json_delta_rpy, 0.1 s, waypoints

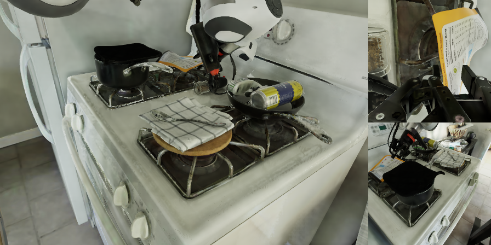R 780 228 87, 9 78 -62, 3 62 78, 36. Camera 228 -377 351, 54 65 -53, 79 -62 4

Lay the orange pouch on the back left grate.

{"arm": {"position": {"x": -0.4, "y": -3.0, "z": -4.0}, "rotation": {"roll": -3.2, "pitch": -0.4, "yaw": -1.3}}}
